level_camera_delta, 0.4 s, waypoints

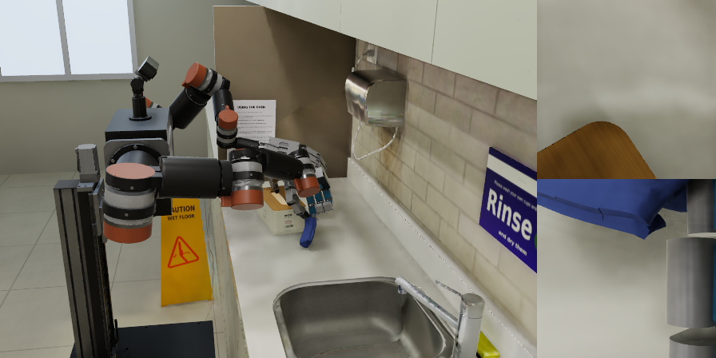R 139 770 1705, 12 79 -60, -75 -33 -58, 0, tips -97 -78 125, -87 -93 123, -50 -87 90, -26 -103 88. L 78 719 1916, -4 92 40, 92 -12 36, 143, tips -104 37 147, -157 205 127, -125 219 128, -95 235 127. Camera 840, 0 34 94, 100 0 0

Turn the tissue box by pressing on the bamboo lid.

R497499499t500499499i500500500m500500501r500500500 L500500500500500500502t500500500i500501500m500500500r500500500
